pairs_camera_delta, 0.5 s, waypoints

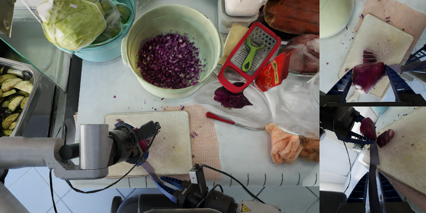R 6 255 817, -85 -26 46, 52 -26 81, 28. L -70 117 816, 30 6 95, 51 84 -21, 84. Camera 895, 0 -24 -97

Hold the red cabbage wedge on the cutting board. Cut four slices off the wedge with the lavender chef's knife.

R: position x=+10 y=-20 z=+7 rotation rx=+11.9 ry=+2.9 rz=-18.3 grip=-28 | L: position x=+26 y=-13 z=+3 rotation rx=-0.1 ry=-0.8 rz=-2.3 grip=-24
